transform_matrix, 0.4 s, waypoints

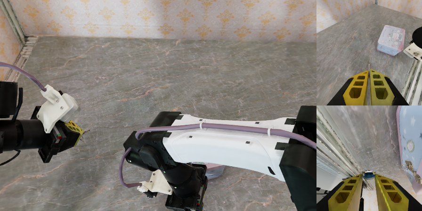R 125 -78 64, -11 -33 -94, 97 -22 -4, 23. L 231 193 170, 50 -60 -62, -77 -64 0, 1. Camera -98 -19 697, 62 6 -78, 7 -100 -2
right matrix: 0.198 0.974 -0.111 0.125 0.918 -0.224 -0.327 -0.078 -0.343 -0.038 -0.938 0.064; gripper: 0.023
left matrix: 0.403 -0.768 0.498 0.231 -0.478 -0.640 -0.601 0.193 0.781 0.004 -0.625 0.170; gripper: 0.001

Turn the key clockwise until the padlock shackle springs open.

right matrix: -0.124 0.992 0.038 0.124 0.915 0.129 -0.383 -0.092 -0.385 -0.012 -0.923 0.056; gripper: 0.000
left matrix: 0.403 -0.768 0.498 0.231 -0.478 -0.641 -0.601 0.193 0.781 0.004 -0.625 0.170; gripper: 0.000
